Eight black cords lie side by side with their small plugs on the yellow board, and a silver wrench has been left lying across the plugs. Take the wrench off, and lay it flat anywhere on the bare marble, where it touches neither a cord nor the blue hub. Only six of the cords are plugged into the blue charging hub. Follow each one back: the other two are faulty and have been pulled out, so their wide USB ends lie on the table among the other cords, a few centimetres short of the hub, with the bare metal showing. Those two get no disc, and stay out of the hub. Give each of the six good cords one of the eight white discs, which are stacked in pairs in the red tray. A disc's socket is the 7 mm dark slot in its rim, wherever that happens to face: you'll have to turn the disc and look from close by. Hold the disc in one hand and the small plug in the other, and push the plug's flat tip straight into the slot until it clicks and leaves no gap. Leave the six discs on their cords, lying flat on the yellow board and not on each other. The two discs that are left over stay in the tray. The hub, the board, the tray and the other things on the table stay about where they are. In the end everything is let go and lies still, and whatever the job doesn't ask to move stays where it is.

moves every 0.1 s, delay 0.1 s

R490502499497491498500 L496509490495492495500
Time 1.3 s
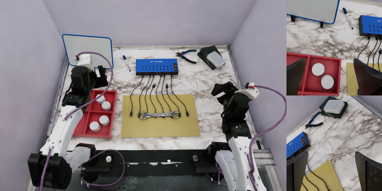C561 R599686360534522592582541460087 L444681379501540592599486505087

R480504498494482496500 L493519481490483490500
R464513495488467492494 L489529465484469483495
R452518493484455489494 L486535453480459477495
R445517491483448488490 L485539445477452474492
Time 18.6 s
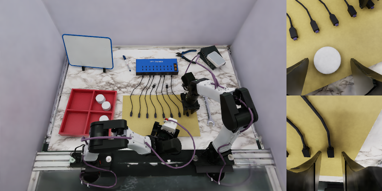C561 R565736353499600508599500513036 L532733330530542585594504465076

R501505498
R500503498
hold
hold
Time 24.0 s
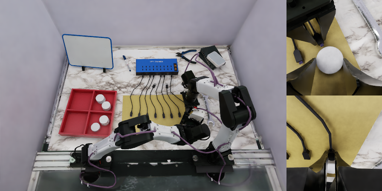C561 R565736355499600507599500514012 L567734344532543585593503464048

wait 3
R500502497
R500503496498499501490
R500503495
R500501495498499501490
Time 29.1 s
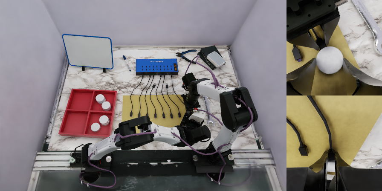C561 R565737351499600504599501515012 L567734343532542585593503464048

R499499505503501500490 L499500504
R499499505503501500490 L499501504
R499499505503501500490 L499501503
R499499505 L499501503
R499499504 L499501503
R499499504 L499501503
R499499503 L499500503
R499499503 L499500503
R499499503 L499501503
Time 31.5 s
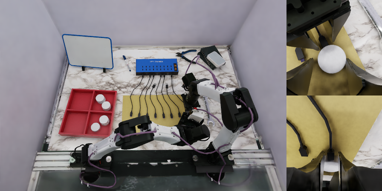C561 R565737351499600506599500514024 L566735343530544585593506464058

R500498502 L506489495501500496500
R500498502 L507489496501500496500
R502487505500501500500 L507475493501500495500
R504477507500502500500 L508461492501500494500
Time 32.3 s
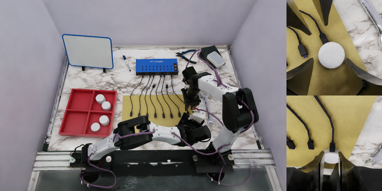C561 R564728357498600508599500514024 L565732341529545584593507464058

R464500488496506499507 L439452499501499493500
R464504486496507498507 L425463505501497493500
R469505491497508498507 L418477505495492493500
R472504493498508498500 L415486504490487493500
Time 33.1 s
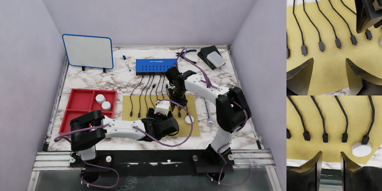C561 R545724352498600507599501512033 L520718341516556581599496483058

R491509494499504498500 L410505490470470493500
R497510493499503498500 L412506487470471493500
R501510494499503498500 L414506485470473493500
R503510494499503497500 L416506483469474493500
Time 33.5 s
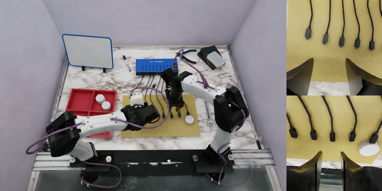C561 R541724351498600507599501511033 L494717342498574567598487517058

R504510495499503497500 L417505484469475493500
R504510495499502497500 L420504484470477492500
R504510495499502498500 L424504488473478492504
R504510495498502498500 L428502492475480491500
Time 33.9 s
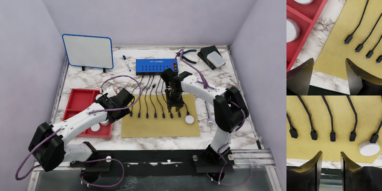C561 R541724351498600507599501510033 L467717343487589544584486552058

R504510495498502498500 L443511494482486493500
R503508496499502498500 L457517497488492495500
R501506498 L479519496493500497500
R500504500 L490521494495503499500
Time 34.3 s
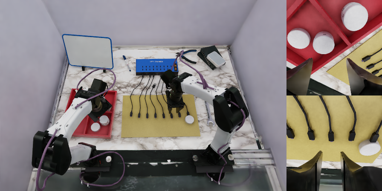C561 R542726350500600506600500509033 L447719343484596525568492573061

R499502501 L497514496497504499500
R500502501 L500507500500503499500
L501504502501503499500
L501503502
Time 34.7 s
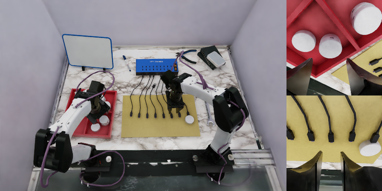C561 R542726350500600507600500508033 L445723341485597521568495573061

L501503501
L501503500
L501503500
L500502500
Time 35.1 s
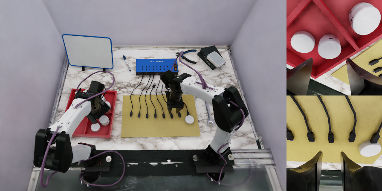C561 R542727350500600506600499508033 L445723342486597522569494572061

hold
hold
hold
hold
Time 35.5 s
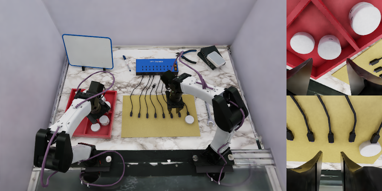C561 R542727350500600506600499508033 L445724342486597522570494571061

hold
R498518501500498500500 L501503500498500500500
R497536503500497501500 L502507501497500499500
R498539501499497500500 L502512501495500500500
R499531499499498500500 L501514502495500500500
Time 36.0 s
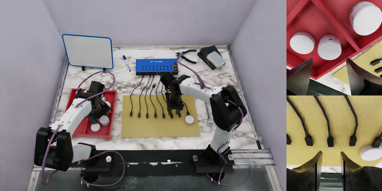C561 R542732349501600505600498508033 L445725342486597520570495571061

R497515503 L501514502495500501500
R496507504503498502500 L500514501495500501500
R496502505503498502500 L500511500495499501500
R496498504503499502500 L500509500496499501500
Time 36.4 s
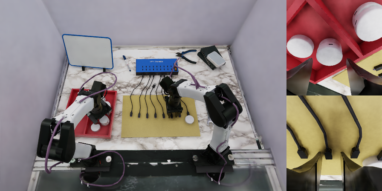C561 R543738349502600504600498509033 L445729342486598514570500571061

R497497504502499502500 L500504500
R497498504502499502500
R497498504502499502500
R497498504502499502500
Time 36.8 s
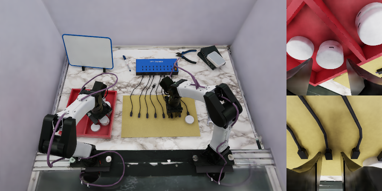C561 R543739349502600504600498509033 L445731342485598511570502571061

R497497504502499502500
R497498503502499502500
R497498503502499502500
R497498503502499502500
R497498503502499502500
R497498503
R498498503
R498498502
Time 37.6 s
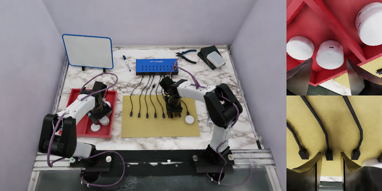C561 R542739349501600505600499510033 L445731341485598511570503571061

R499498500
R500498499
R501498498
R501498498
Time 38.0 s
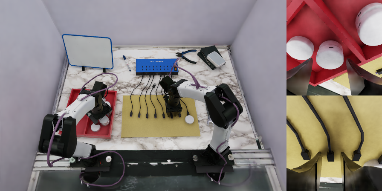C561 R542739350500600507600500510033 L445731342485598511570502572061

R501498497
R502499497
R502499497
R502499497
R502500497
R501500497
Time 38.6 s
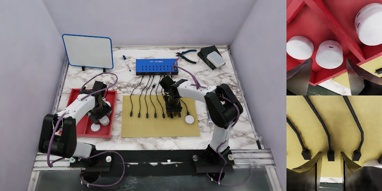C561 R541738350499600507600500510033 L445731342485598511570502572061

R501500498
hold
hold
hold
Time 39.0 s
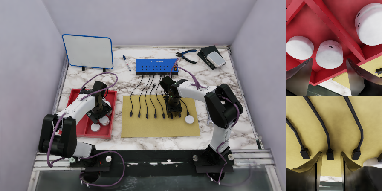C561 R542738350500600506600500510033 L445731342485598511570502572061

hold
hold
R500500501500500500468 L500500500500501500475
R500500501500500500468 L500500500500501500475
R500500501500500500478 L500500500500500500481
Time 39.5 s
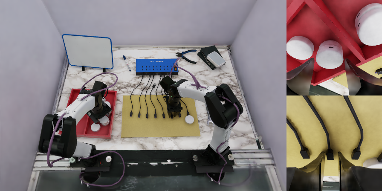C561 R542738349500600506600499510017 L445731342485598511570502572052

R500500501500500500489 L500500500500500500489
R500500501500500500489 L500500500500500500489
R500500501500500500489 L500500500500501500489
R498492502502500500490 L499489498
R497484504503499501490 L499477496499500500490
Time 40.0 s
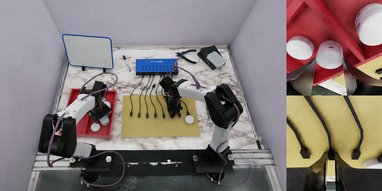C561 R542738349500600506600499510012 L445731342485598511570503572048

R499476507503500501490 L511461495501502500490
R501469509504500501490 L523450494502506499490
R502466515505500501490 L551463489503513499490
R504467518505500500490 L572482484501519499490
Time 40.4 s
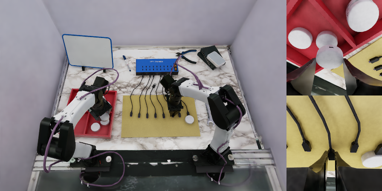C561 R542733349499600506599500510012 L450720343486598514573501568048

R504472518504500500490 L584500477499522500490
R504477517504500499490 L586507477498522500490
R502487510502499498490 L584513481500515500490
R501494505501498498490 L583517484501510498490
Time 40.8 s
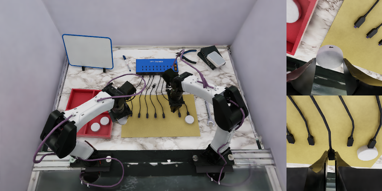C561 R542726353498600509600501510012 L476719336490598517590502544048

R500497504501498498490 L578522486502507498490
R500498505 L574524488502506498490
R500498506 L562520491502505498490
R500498507 L553516494502504498490
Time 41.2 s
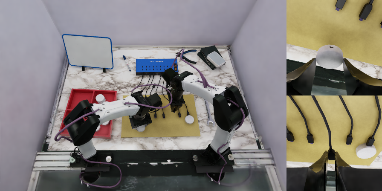C561 R543725353499600508599500511012 L500726329490598517595504530048

R500498507 L537510497502502497490
R499499507 L526506500502500497490
R499500506 L513509502502499498490
R500501503 L506513502
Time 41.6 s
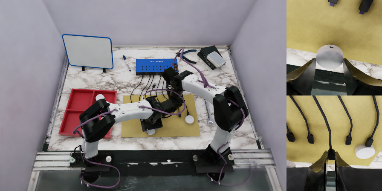C561 R543725354499600509599500511012 L511730327492598518597504525048

R500503501 L502515502
R500503500 L500514500
R500503500 L496513499500498500490
R500502500 L494511499
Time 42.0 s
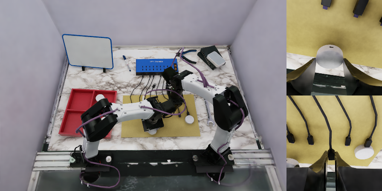C561 R543725354500600510599499511012 L513732328493598519597502526048

L495510499499498501517
L495509499499499501517
L495508498499499502515
L495508498
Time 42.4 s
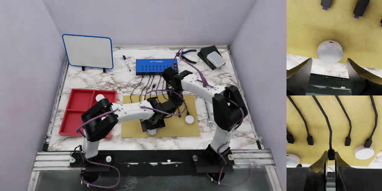C561 R543725354500600509599499511012 L513733328493598519597501526063

L495507498
L495506498
L496505498
L498494502502500500500
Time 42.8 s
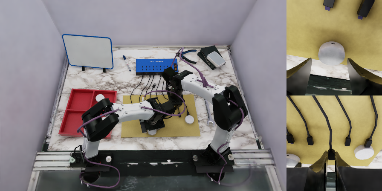C561 R543725354500600509599499511012 L512734328492598518596503526064

L501484506504500500500
L505478512518507499500
L509474517531513497500
L514470517543520495506
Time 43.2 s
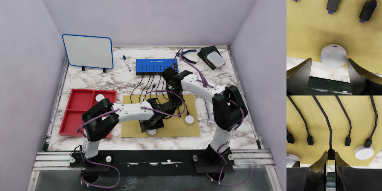C561 R543725354500600509599499511012 L511734329490597524597503525064

L516468513550525493506
L517467513553527493508
L519467514554526492500
L517468512552525493506
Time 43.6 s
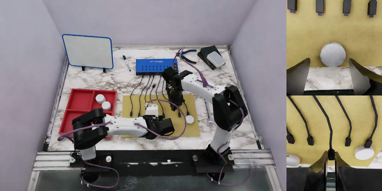C561 R543725354500600510599499511012 L511731328503580560600497499071

L515468509549523493500
L512472507538518493500
L511476505528513493500
L513482506517507492500
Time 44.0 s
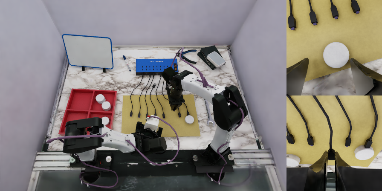C561 R543725354500600510599499511012 L510732327522553582596503472076

L512491505510503493500
L509499504506501495500
L504507502504501499500
L502506501503501500500
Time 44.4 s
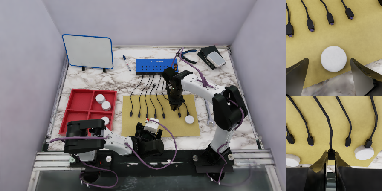C561 R543725354500600510599499511012 L512732328527545585595502469076

L503499501503501500500
L506493502503501498500
L506492502503501498500
L505492501503500498500
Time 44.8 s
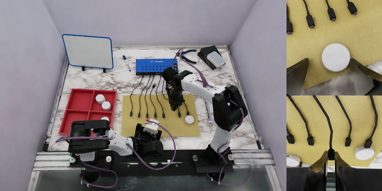C561 R543725354500600510599499511012 L511735328527545585595503468076

L504493501503500499500
L503494501
L503495501
L503496501
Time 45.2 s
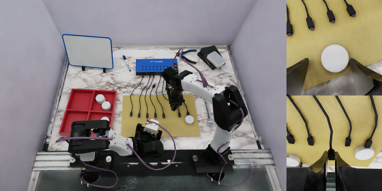C561 R543725354500600510599499511012 L511734328527543586595503468076

L503497500
L503498500
L503498500
L502498500
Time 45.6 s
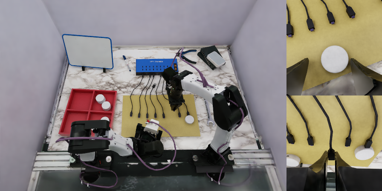C561 R543725354500600510599499511012 L512734328527542587595504468076

L502498500
L502498500
L502498500
L502499500
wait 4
R500511500 L500500500500500500460
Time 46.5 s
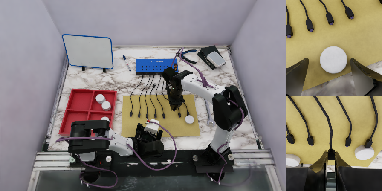C561 R543725354500600510599499511012 L512733328528542587595503468076

R500521500 L500500500500500500460
R500535499 L509492505500501500470
R500545499 L518485511499501501489
R501540499498500499490 L545485518499502501489
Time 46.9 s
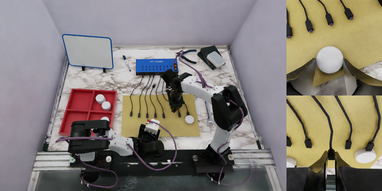C561 R543730353500600509599499511012 L513732328528541587595503468048

R501530499498500499490 L565492524499503503489
R496511506501500501490 L578503527499504504490
R494500509504500502490 L580513527498505506490
R495499507503500501490 L553515525498504505490
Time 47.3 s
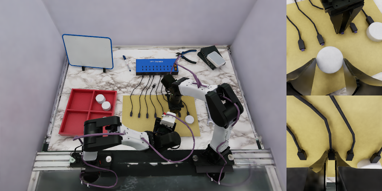C561 R544737352501600507599498512012 L535727336529539587595499468048

R496499506 L530513523498503503490
R498499505 L504517515498502504490
R498499505 L496520509498502504490
R498499505 L499517501498503502490
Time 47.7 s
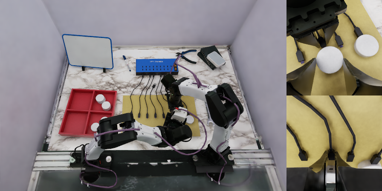C561 R543737353501600508599499511012 L545730342529541587595502468048

R498499505 L501514495498504501490
R498499504 L500511495498503501490
R498499504 L499511496498503501490
R499499504 L498512497498502501490
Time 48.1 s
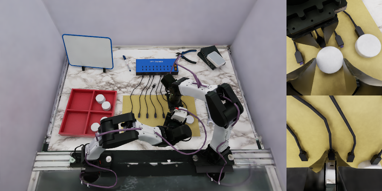C561 R543737353500600509599499511012 L545731343529541587594502467048

R499499504 L498512498498502501490
R499499503 L498512497499502502490
R499499503 L498512497499502502490
R499499502 L498511497499502502490
L497509498
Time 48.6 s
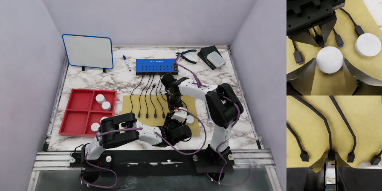C561 R543737354500600509599499511012 L545732342529541586594502467048

L499504499
hold
hold
L499502499
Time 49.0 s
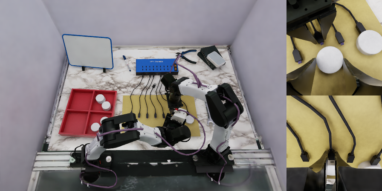C561 R543737354500600510599499511012 L545733342530542586594503466048

L499502499
L499502500
L499502500
L499501500
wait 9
R501501497498501500490
R502501494497502499490
R502501493497502499490
R502500493497502499490
R502500493497502499490
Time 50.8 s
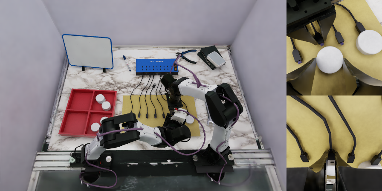C561 R543737354501600509599498510012 L545733342530542586594503466048

R502500494497502499490
R502500494497501500490
R502500495
R502500495
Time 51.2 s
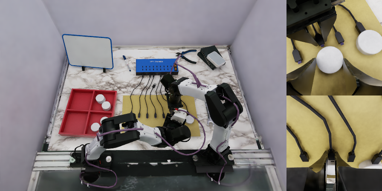C561 R543737353501600508600498509012 L545733342530542586594503466048

R501500496
R501500497
R501500497
hold
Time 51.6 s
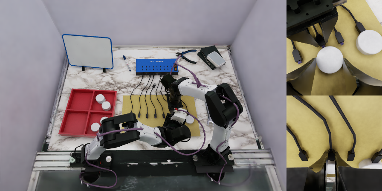C561 R543737352502600507600498509012 L545733342530542586594503466048

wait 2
R502497493497500500490 L497504499499500502490
R504495487495500499490 L495507499499501503490
R506495478490500498490 L493505503500499503490
R509495469486500497490 L491504506501497503490
R513495462483500496490 L489502509502496503490
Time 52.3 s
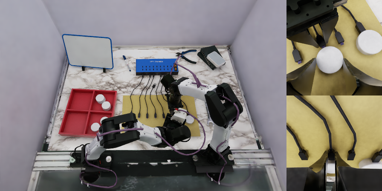C561 R543737352501600506600498509012 L545733342530542586594503466048

R515496455480500494490 L487501512503495503490
R516496453479500494490 L486501513503494503490
R517497451478499494490 L485500514503494503490
R516497451478499494490 L486500514503494503490
R516497452479499494490 L486500514503494503490
R513498461483500495490 L488502511502495503490
R510499469486500496490 L490503508501497503490
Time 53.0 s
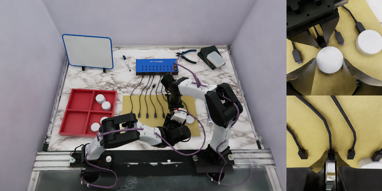C561 R544737351501600504600498509012 L545733342530542586594503466048

R508499479491500497490 L492504506500498503490
R507500483493500497490 L493504504
R505500487494500498490 L494505503500499502490
R505500489496500498490 L495504502
R504500492498500499490 L496503501500500501490
R503500495500500500490 L497503500
R502500498502500500490 L499502499
R501500501503500501490 L500501499499501500490
R501500501503500501490 L500501498
R501499500503500501490
R500499500503500501490
R500499500503500501490
hold
R501498500 L500499501
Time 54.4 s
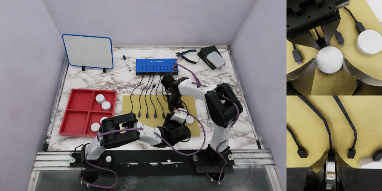C561 R544737351501600504600498509012 L545733342530542586594503466048

R501498500 L501497503
R501498500501500501514 L501497502500500500514
R501498500501500500513 L501497502500500500510
R501498500500500500513 L501497502500500500508
